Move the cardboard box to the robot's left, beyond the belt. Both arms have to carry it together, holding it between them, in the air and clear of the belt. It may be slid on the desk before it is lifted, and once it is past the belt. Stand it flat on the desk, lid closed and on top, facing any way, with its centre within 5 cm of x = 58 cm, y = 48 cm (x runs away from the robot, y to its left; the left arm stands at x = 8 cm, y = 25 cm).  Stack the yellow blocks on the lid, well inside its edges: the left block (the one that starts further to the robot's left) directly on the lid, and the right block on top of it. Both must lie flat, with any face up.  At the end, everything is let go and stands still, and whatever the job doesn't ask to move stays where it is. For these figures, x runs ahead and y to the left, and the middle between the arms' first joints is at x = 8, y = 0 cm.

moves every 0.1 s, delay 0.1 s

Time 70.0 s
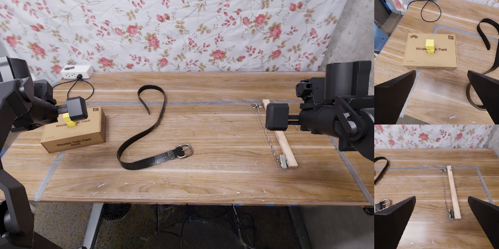C547 R569597349500564577600502498086 L404613360482579558596500529086

hold
hold
hold
hold
hold
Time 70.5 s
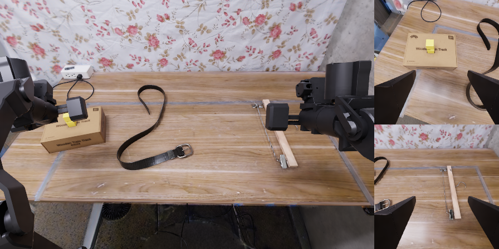C547 R569597349500564577600502498086 L404613360482579558596500529086

hold
hold
hold
hold
hold
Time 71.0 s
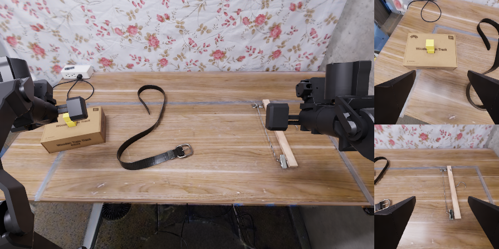C547 R569597349500564577600502498086 L404612360482579558596500529086

done
